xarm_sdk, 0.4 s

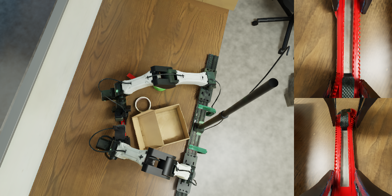R 406 88 14, -29 80 -53, 94 34 1, 23. L 378 177 16, 4 -34 -94, -95 -31 7, 33. Camera 231 225 1322, 6 -23 -97, -96 -27 0
right.set_servo_cartesian([405.9, 88.0, 13.9, 179.3, -57.9, 110.5])
right.set_gripper_position(214)
left.set_servo_cartesian([378.2, 177.2, 15.7, 175.7, -19.8, -70.4])
left.set_gripper_position(309)

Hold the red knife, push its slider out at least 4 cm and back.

right.set_servo_cartesian([405.2, 85.7, 10.4, 179.6, -57.3, 110.2])
right.set_gripper_position(0)
left.set_servo_cartesian([385.0, 174.1, 53.4, 178.3, -20.8, -71.2])
left.set_gripper_position(465)
